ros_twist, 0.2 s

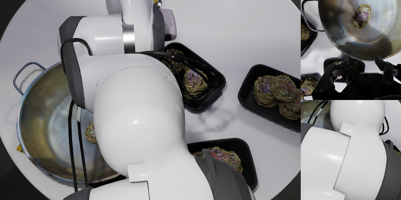R 640 -282 158, 0 -1 -100, 94 34 0, 73. Camera 141 -13 1105, 40 -25 -88, -53 -85 0

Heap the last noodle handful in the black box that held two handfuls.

twist: {linear: {x: -0.027, y: 0.103, z: 0.004}, angular: {x: 0.01, y: 0.02, z: -0.52}}
gripper: {position: 0.073}
